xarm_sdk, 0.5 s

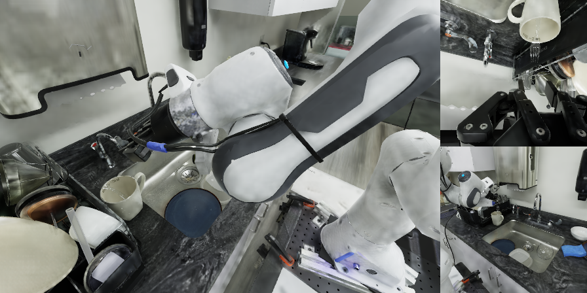R 539 304 253, 72 36 -59, -48 88 -4, 37. Camera 204 446 532, 42 -63 -65, -81 -59 6
arm.set_servo_cartesian([538.7, 303.7, 252.5, -175.8, 53.9, -148.2])
arm.set_gripper_position(357)

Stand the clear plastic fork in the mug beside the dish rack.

finish()
